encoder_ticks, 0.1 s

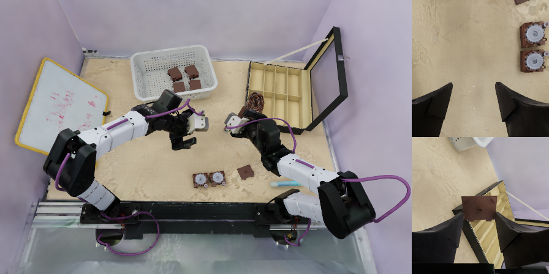R joints 27 66 21 27 3 -54, 334 -182 146, 87 37 -33, 47 -42 78, 56. L joints -38 89 61 -28 26 42, 259 36 118, 11 -66 -75, -99 -6 -9, 76. Camera -186 12 975, 46 -4 -89, 0 -100 4
2354,2799,2292,2351,2085,1436,56,1619,3056,2736,1730,2346,2529,76

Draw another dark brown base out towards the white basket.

2239,2946,2253,2695,1813,1182,14,1442,3000,2670,1769,2215,2338,76
